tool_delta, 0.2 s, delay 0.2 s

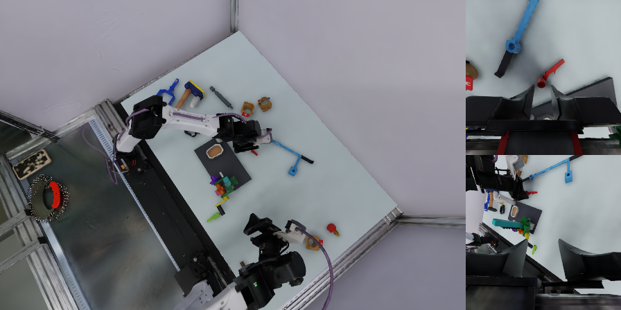R 93 763 -21, 14 58 80, 76 45 -46, 71. L 46 933 294, 44 90 6, 8 3 -100, 36. Camera 955, 0 97 26, 100 0 0

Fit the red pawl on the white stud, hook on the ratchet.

R500500500500500500501 L512499503501503500501
